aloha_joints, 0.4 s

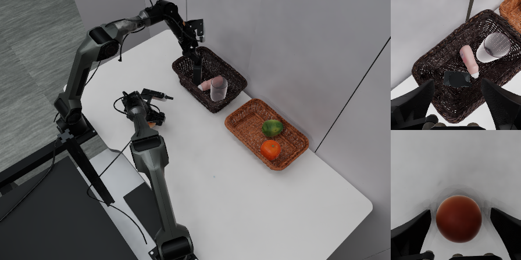R joints 68 145 -117 -18 54 45, 245 185 26, 28 16 -95, 55 -83 2, 98. L joints 0 126 -117 -19 65 42, 532 231 186, 34 -30 -89, -62 -78 2, 77. Camera -82 -496 1119, 34 40 -85, 76 -65 0
[-0.006, 2.203, -2.047, -0.334, 1.133, 0.732, 0.77, 1.193, 2.530, -2.039, -0.314, 0.946, 0.784, 0.98]

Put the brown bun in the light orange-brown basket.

[-0.005, 2.189, -2.034, -0.335, 1.116, 0.729, 0.78, 1.187, 2.533, -2.028, -0.308, 0.921, 0.775, 0.58]
